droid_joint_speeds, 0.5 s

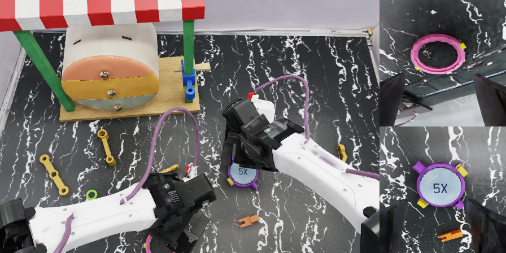R joints 35 97 67 -43 13 39, 290 -124 72, 37 -3 -93, -10 -100 -1, 78. L joints -61 95 62 -56 1 -30, 102 70 53, 0 -3 -100, -51 -86 2, 89. Camera -7 10 853, 44 1 -90, 3 -100 0

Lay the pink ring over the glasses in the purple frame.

[0.00, 0.00, 0.00, 0.00, 0.00, 0.00, 0.13, 0.00, 0.01, -0.04, 0.05, -0.01, -0.02, 0.00]
